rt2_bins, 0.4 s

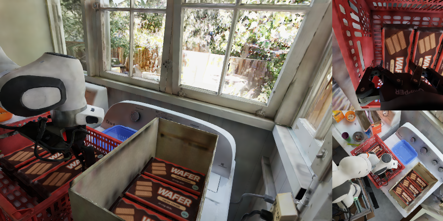R 375 68 83, 0 0 -100, -24 97 0, 88. Camera 240 -392 482, 70 60 -38, 68 -73 11

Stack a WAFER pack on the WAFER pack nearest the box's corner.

0 128 128 144 128 128 127 149
